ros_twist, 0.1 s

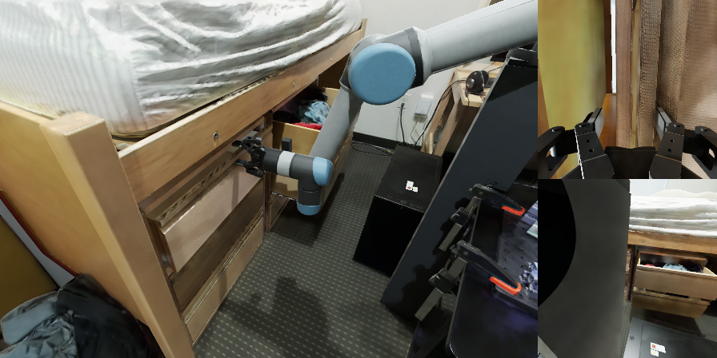R 625 392 -453, 98 21 -6, -6 -2 -100, 56. Camera 105 899 -18, 49 -63 -60, -78 -62 2

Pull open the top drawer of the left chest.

twist: {linear: {x: -0.209, y: -0.047, z: -0.004}, angular: {x: 0.00, y: 0.00, z: 0.00}}
gripper: {position: 0.056}
